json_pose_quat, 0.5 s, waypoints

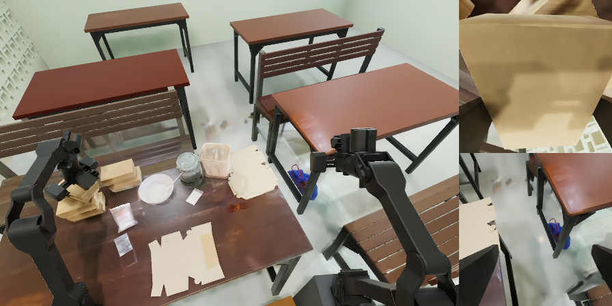R 354 -407 275, 76 -1 -65, -2 -100 -1, 86. L 410 529 138, 5 35 -94, -92 39 10, 80. Camera -111 -55 854, 67 -2 -75, -6 -100 -3
{"right": {"position": [0.354, -0.407, 0.275], "rotation": [0.001, 0.907, -0.013, 0.421], "gripper": 0.086}, "left": {"position": [0.410, 0.529, 0.138], "rotation": [0.118, -0.535, 0.825, 0.136], "gripper": 0.080}}

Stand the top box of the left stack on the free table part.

{"left": {"position": [0.410, 0.529, 0.148], "rotation": [0.118, -0.536, 0.825, 0.135], "gripper": 0.077}}
